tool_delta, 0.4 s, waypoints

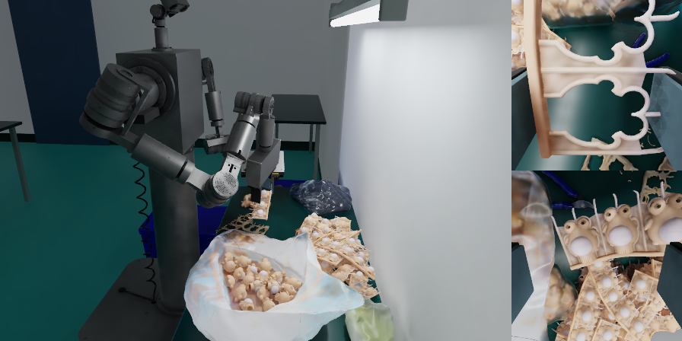R 16 463 1085, -6 97 24, 40 -20 89, 71. L 25 529 1229, 1 72 -69, -100 -1 -3, 56. Camera 715, 0 34 94, 100 0 0

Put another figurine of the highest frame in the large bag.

R496488528503498470499 L500501500500499499459
